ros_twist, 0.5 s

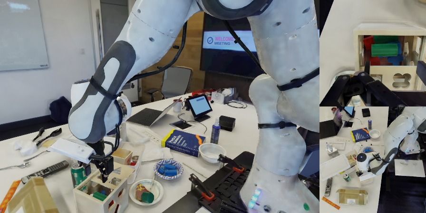R 433 355 189, 0 1 -100, 92 39 0, 72. Camera -100 555 651, 69 -64 -34, -67 -74 3

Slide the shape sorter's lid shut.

twist: {linear: {x: 0.047, y: -0.111, z: -0.008}, angular: {x: 0.00, y: 0.00, z: 0.00}}
gripper: {position: 0.044}
